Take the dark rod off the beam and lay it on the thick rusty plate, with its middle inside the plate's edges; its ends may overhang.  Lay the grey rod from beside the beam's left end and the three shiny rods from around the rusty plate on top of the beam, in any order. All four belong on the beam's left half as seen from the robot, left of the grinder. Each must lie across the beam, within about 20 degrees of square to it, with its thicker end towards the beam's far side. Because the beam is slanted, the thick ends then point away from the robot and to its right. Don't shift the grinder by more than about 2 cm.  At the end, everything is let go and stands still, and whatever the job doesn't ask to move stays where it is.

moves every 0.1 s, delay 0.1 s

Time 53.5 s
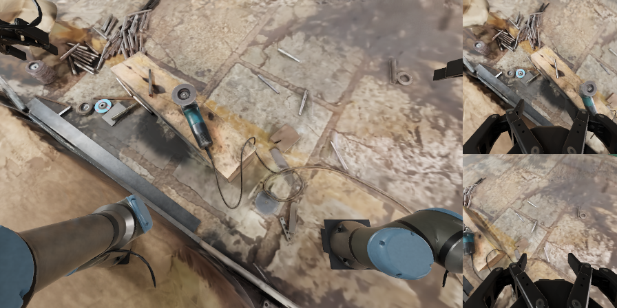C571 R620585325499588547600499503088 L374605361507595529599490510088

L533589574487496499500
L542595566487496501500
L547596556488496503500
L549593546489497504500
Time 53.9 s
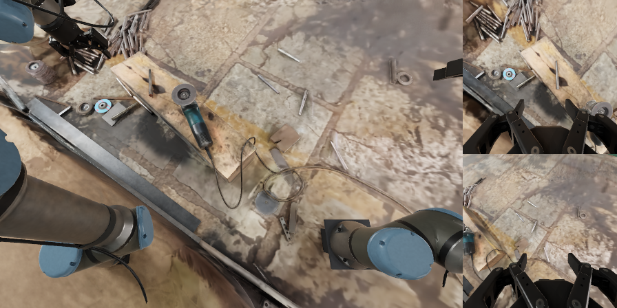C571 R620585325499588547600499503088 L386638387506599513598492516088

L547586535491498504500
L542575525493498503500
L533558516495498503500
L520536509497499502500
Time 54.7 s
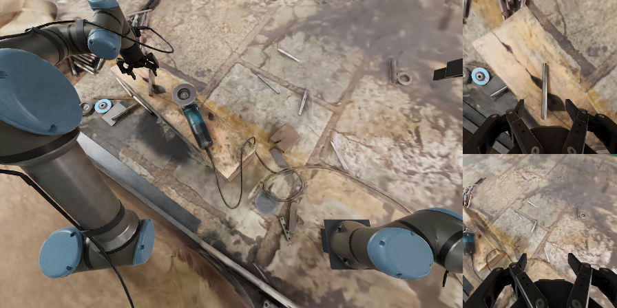C571 R620585325499588547600499503088 L406674401500600500598500520088

hold
L500504501500500500460
L500507502500500500460
L500509502500500500460
L500509501500500500466
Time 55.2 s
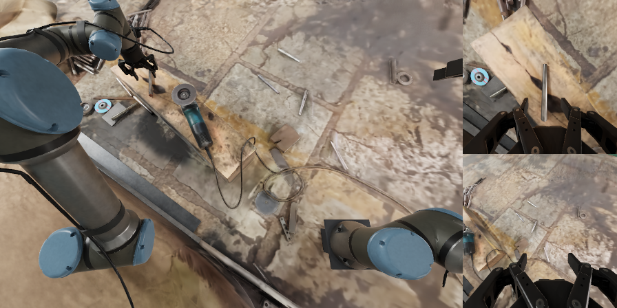C571 R620585325499588547600499503088 L406675401500600500598500520065

L500508500500501500481
L501508500500501500491
L501507500
L500507500
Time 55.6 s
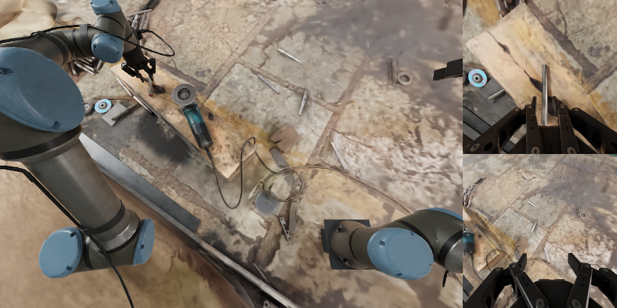C571 R620585325499588547600499503088 L406678402500600500598500520038

L500506500
L500506500
L500505500
L500505500
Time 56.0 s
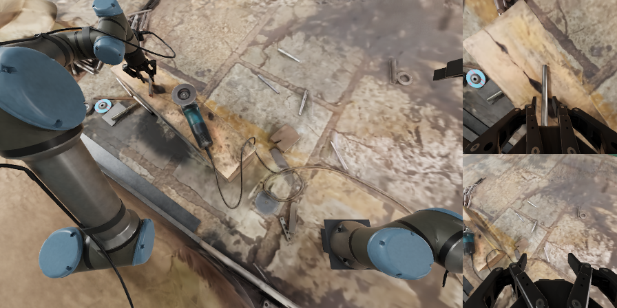C571 R620585325499588547600499503088 L406680402500600500598500520038

L500505500
L500504500
L500503500
L500503500
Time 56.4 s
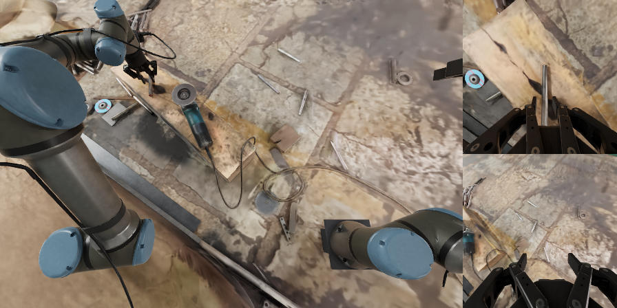C571 R620585325499588547600499503088 L406681402500600500598500520038

L500504500
L500504500
L500504500
L500504500
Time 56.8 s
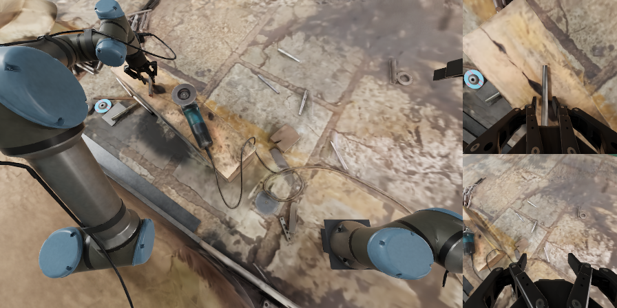C571 R620585325499588547600499503088 L406682402500600500598500520038

L500504500
L500504500
L500504500
L500503500
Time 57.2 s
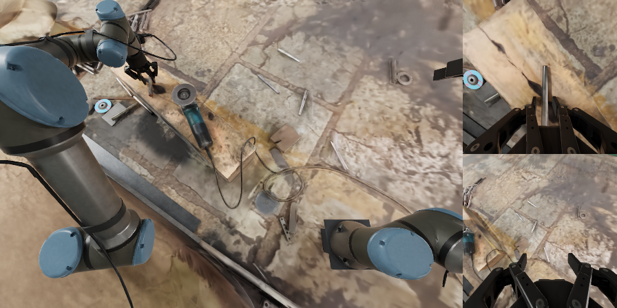C571 R620585325499588547600499503088 L406683402500600500598500520038

L500502500
hold
hold
hold
L500501500500501500462
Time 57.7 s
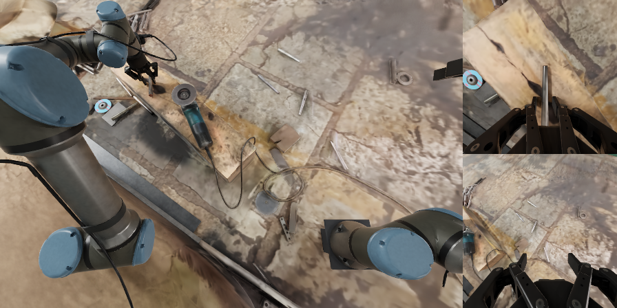C571 R620585325499588547600499503088 L406684402500600500598500520038

L500500500500501500462
L500500500500501500463
L500500499500500500477
L500499499500500500485
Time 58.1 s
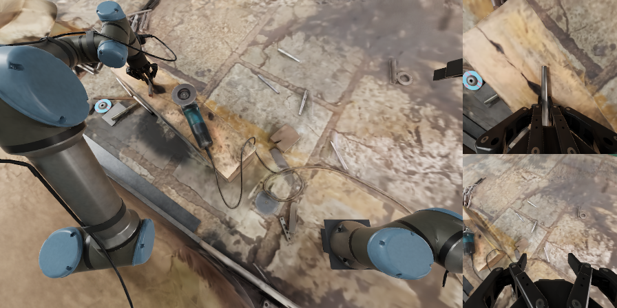C571 R620585325499588547600499503088 L406684402500600500598500519015

L500499499500500500485
L500495499500500500485
L500490499
L500486500
L500484502
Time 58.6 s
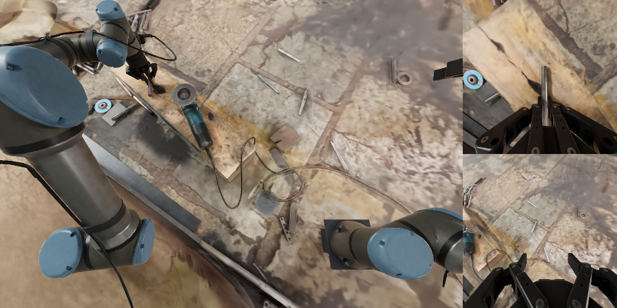C571 R620585325499588547600499503088 L406682402500600499598500519015

L500488502
L500493502
L500497501
L500497501
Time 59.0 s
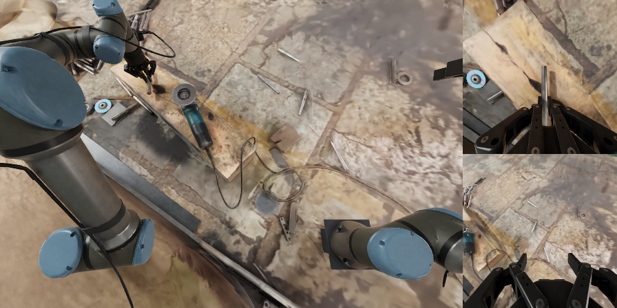C571 R620585325499588547600499503088 L406679402500600500598500519015

L500497501
L500498501
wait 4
L506487507
L518463520
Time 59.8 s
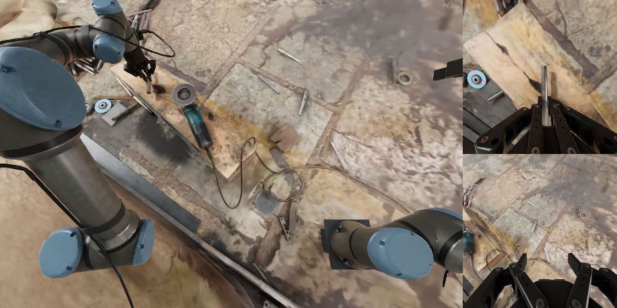C571 R620585325499588547600499503088 L406678402500600500598500519015

L523454523
L515471514
L504495502
L500504499
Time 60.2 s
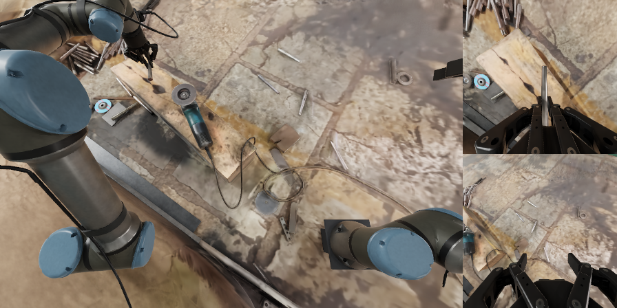C571 R620585325499588547600499503088 L412665409500600501598500519015

L500504499
L500504499
L500502499
hold
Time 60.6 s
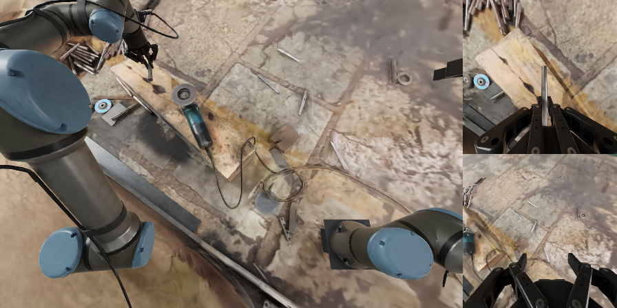C571 R620585325499588547600499503088 L412666409500600500598500519015

L508502501500501500490
L530507502500505500490
L564513504500512500490
L598519501500518500490
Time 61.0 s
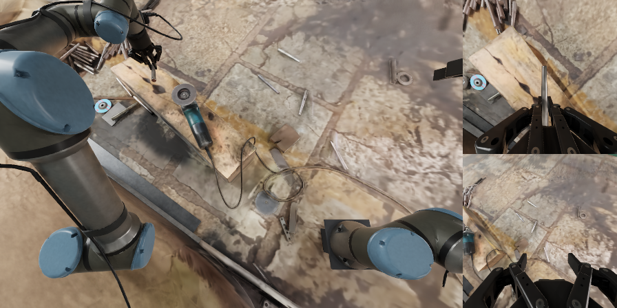C571 R620585325499588547600499503088 L422668409500600500599500513015

L627526494500523500490
L648531481500527500490
L600521484500518500490
L606523472500519500490
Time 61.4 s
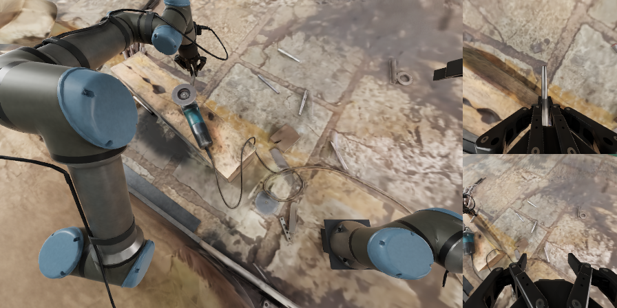C571 R620585325499588547600499503088 L469678405500600500599500483015

L626529456500523500490
L611526460500521500490
L605527450500520500490
L614530434500522500490
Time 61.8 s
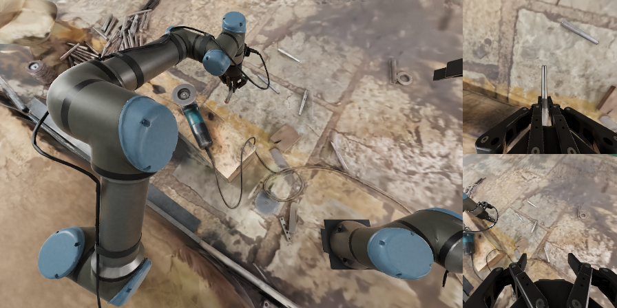C571 R620585325499588547600499503088 L505687393500600500592500462015

L600526440500519500490
L586524437500517500490
L584525430501518500490
L601532408501522500490
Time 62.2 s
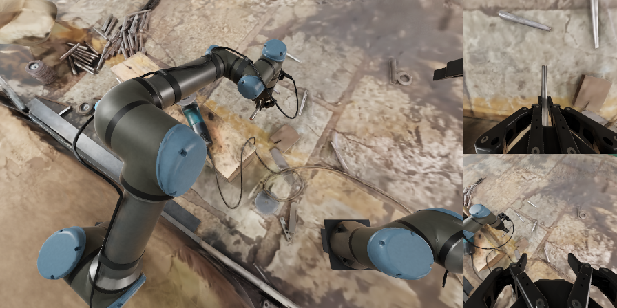C571 R620585325499588547600499503088 L539696371500600499581500442015

L571524427500517500490
L543515453500510500490
L519506479500505500490
L505501495
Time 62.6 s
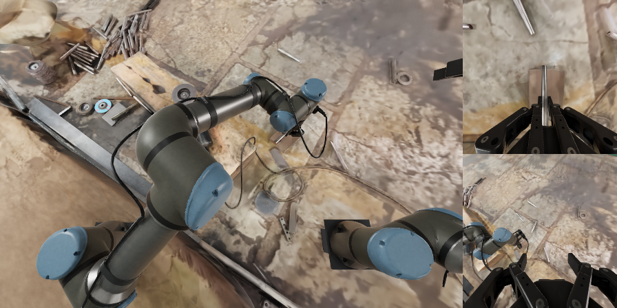C571 R620585325499588547600499503088 L564705346500600500568500427015

hold
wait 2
R499505504
R497520514498499499500
R496543528495497498500
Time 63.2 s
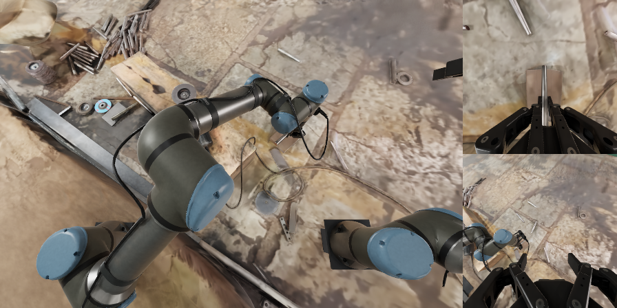C571 R620586326499588547600499503088 L564705346500600500568500426015

R495568539492496496500
R497590543490495496500
R500610539488494496500
R506625528486493496500
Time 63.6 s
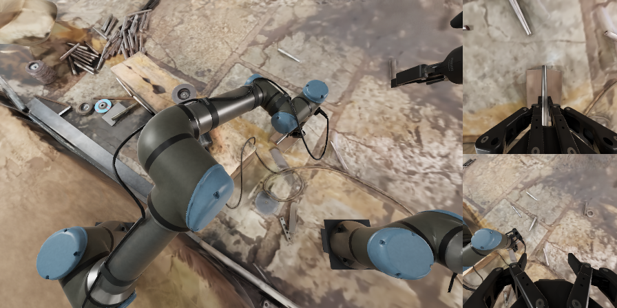C571 R618618342501593536599495509088 L564705346500600500568500426015

R511634513485492497500
R515636496485492498500
R518632479486492499500
R519622463486493499500
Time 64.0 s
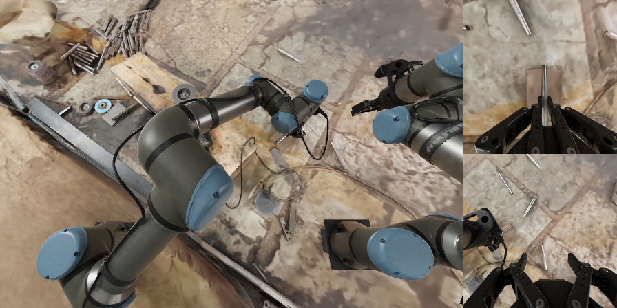C571 R622661344502598521598494519088 L564705346500600500568500426015

R519606453487493500500
R516588448488494501500
R513569450491495501500
R509549458493497501500
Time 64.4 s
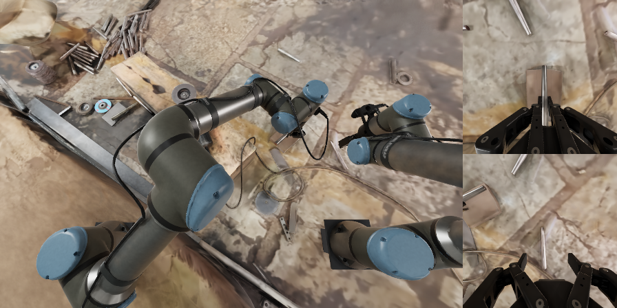C571 R629698328501600505596498528088 L564705346500600500568500426015

R506529473496498501500
R502512488
R501503497
hold
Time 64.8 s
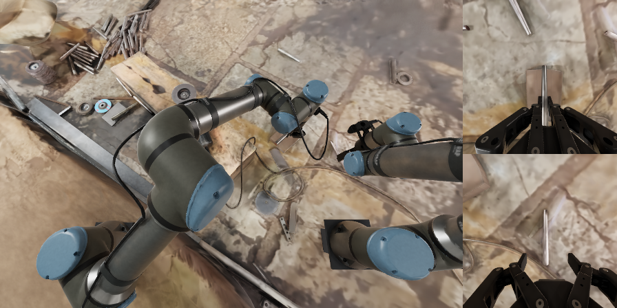C571 R631708319500600500595500530088 L564705346500600500568500426015

hold
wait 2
R500504500500500500460 L500503501
R500508500500500500460 L501506502
R500510500500500500460 L502507502
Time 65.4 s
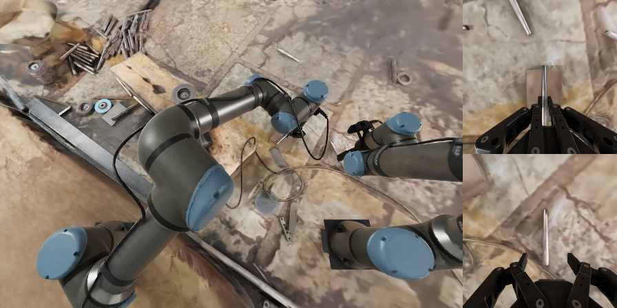C571 R631710319500600500595500530070 L565705346500600500568500426015

R500509499499500500468 L502506502
R500508499500500500484 L502505502
R500508500500500500493 L502505502
R500507500 L502505502
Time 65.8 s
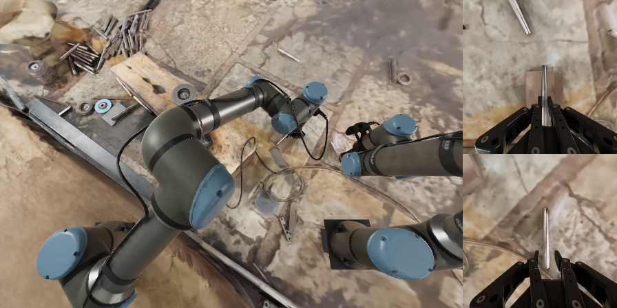C571 R631712319500600500595500530038 L565707347500600500568500426015

R500507499 L501504501
R500506501 L501504501
R500506500 L501503501
R500505500 L501504502
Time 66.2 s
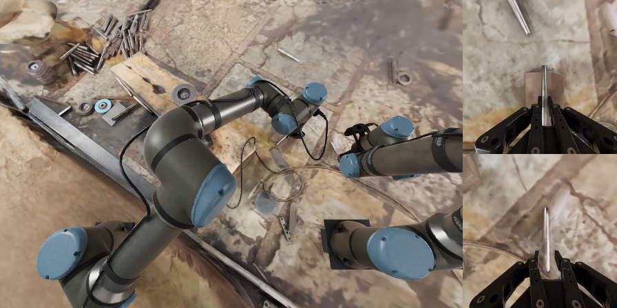C571 R631715318500600500595500530038 L566709347500600500568500426015

R500504500 L501503502
R500504500 L501503501
R500503500 L501502501
R500503500 L501502501
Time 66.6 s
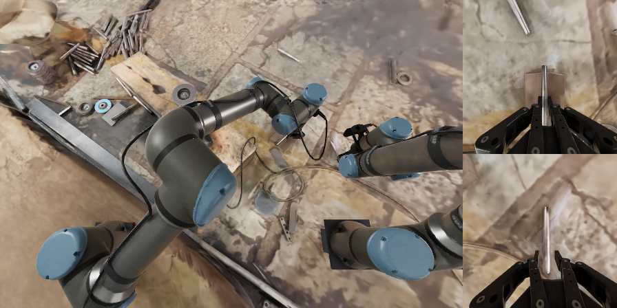C571 R631716318500600500595500530038 L566710348500600500568500426015

R500503500 L501502501
R500503500
R500503500 L501502501
R500503500 L501502501
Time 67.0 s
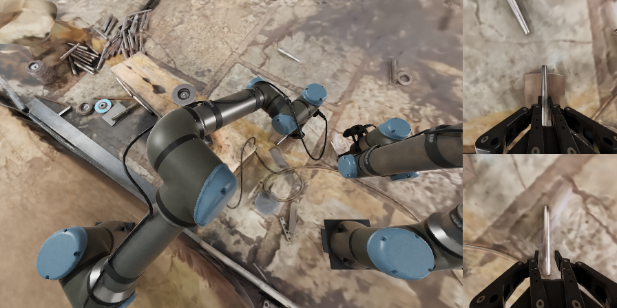C571 R631717318500600500595500530038 L566711348500600500568500426015

R500503500 L501502501
R500503500 L500501501
R500503500 L501502501
R500503500 L501502501
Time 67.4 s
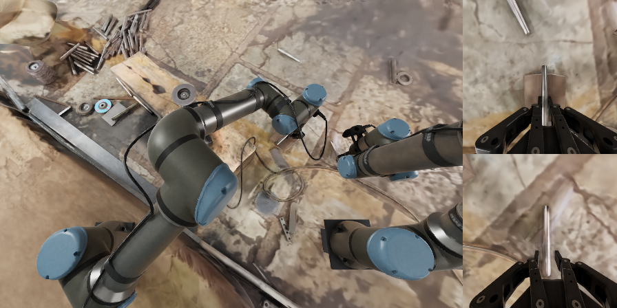C571 R631718318500600500595500530038 L566711348500600500568500426015

R500503500 L501502501
R500503500 L500501501
hold
hold
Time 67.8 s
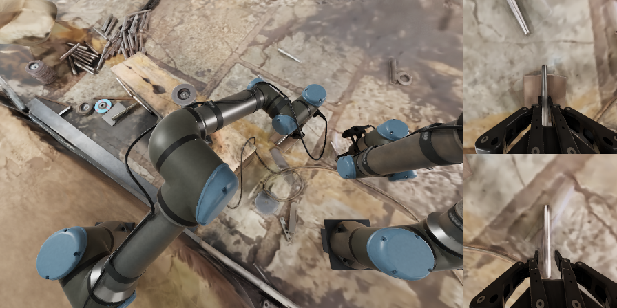C571 R631719318500600500595500530038 L567712348500600500568500426015

hold
hold
R500500501500499500462 L500501500500499500523
R500500500500499500462 L500500500500499500523
R500499500500499500464 L500500500500500500523
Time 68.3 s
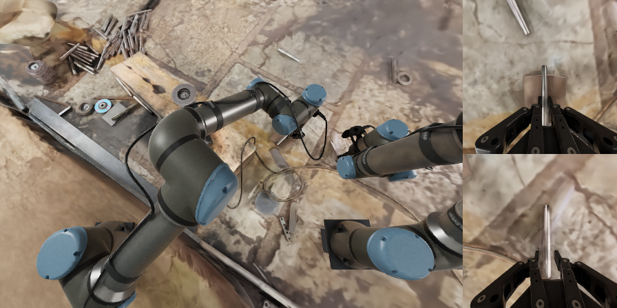C571 R631719318500600500595500531029 L567712348500600500568500427019

R500499500500500500480 L500500500500500500515
R500499500500500500483
R500499500500500500484
R500496500500500500484 L500495500
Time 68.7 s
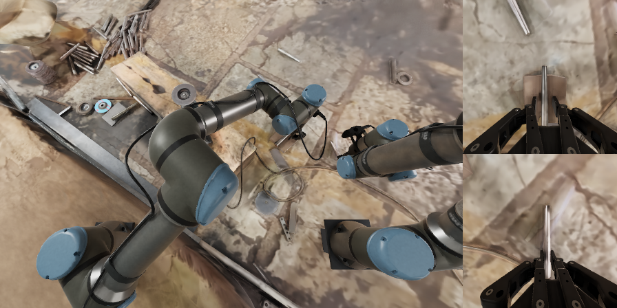C571 R631719318500600500595500531017 L567712348500600500568500427038

R500493500 L500490500
R500490500 L500485500
R500489500 L501483501
R500488500 L501483501
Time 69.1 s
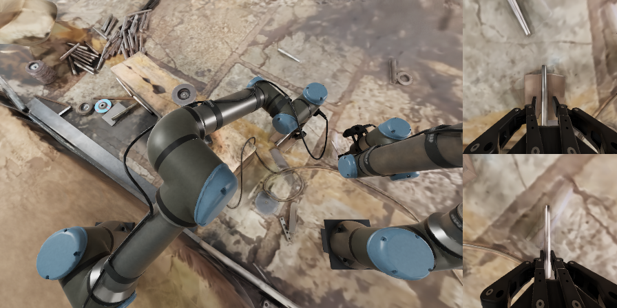C571 R631716318500600500595500531017 L566709348499600500568500427038

R500489500 L501483501
R500493500 L501488501
R500497500 L501493501
L501497501
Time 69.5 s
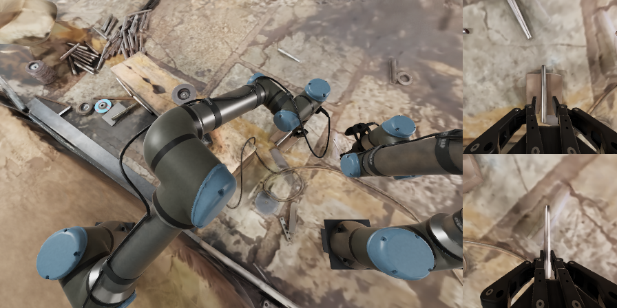C571 R631713318500600500595500531017 L566705348499600500568500427038

L501497501
L500497500
hold
hold
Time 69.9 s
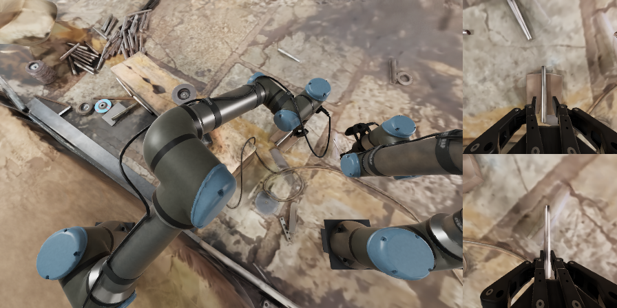C571 R631713318500600500595500531017 L567705348500600500568500427038

hold
hold
L497497504498499499500
L486487516495496496500
L472471531490491491500
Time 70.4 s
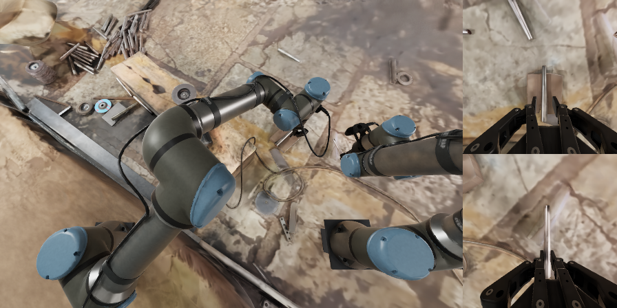C571 R631713318500600500595500531017 L566704349501600499569499428038

L456453545486486486500
L444439554483482482500
L434427560483479478500
L427417561484477475500
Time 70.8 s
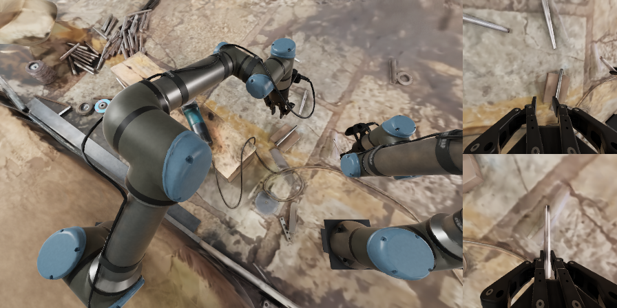C571 R631713318500600500595500531017 L546683369525595481579469448038

L423411559486477473500
L422408555488477473500
L425413548491479474500
L433423539494481477500
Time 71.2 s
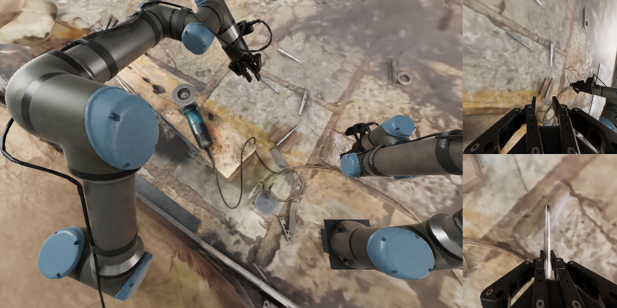C571 R631713318500600500595500531017 L521654387557579479575439475038

L446440528497486482500
L466462517498491489500
L485483507499497495500
L497496501
